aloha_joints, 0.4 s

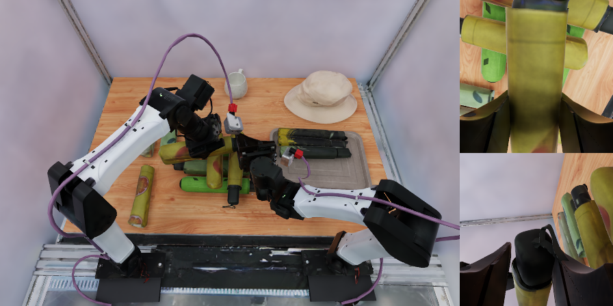R joints 55 83 34 37 46 98, 317 -29 201, 98 14 -15, -14 -3 -99, 40. L joints -36 99 97 -67 13 43, 293 78 202, 14 -39 -91, -98 -18 -8, 43. Camera -110 -2 859, 51 1 -86, -1 -100 -2
[-0.622, 1.722, 1.690, -1.176, 0.228, 0.749, 0.49, 0.963, 1.452, 0.589, 0.652, 0.804, 1.719, 0.46]

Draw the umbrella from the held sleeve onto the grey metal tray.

[-0.366, 1.484, 1.474, -1.289, 0.330, 1.043, 0.27, 0.631, 1.178, 0.390, 0.599, 0.412, 1.618, 0.12]
